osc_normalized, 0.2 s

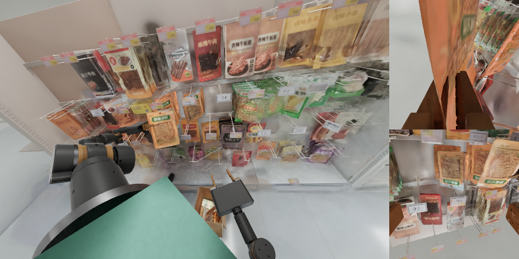R 378 270 800, 45 89 5, -89 46 -1, 72. L 325 772 891, 67 -73 11, 71 60 -37, 4. Base. Head 49 43. Camera 126 39 1356, 45 64 -62, 73 -66 -16

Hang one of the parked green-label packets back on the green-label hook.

[0.000, 0.000, 0.000, 0.000, 0.000, 0.000, -0.99, -0.001, -0.026, -0.031, 0.000, -0.002, 0.001, 1.00, 0.000, 0.000, 0.000, 0.000, 0.000]
